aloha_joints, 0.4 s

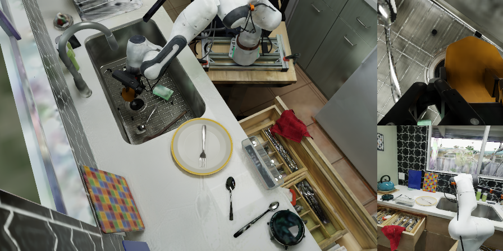R joints -39 38 -27 -105 45 151 114, 311 -638 148, 20 -23 -95, -51 -85 10, 51. Camera 1115 -334 1382, -45 0 -89, -1 100 0
[-0.681, 0.666, -0.465, -1.833, 0.786, 2.629, 1.981, 0.58]

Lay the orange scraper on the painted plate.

[-0.598, 0.504, -0.454, -1.981, 0.733, 2.646, 1.837, 0.13]
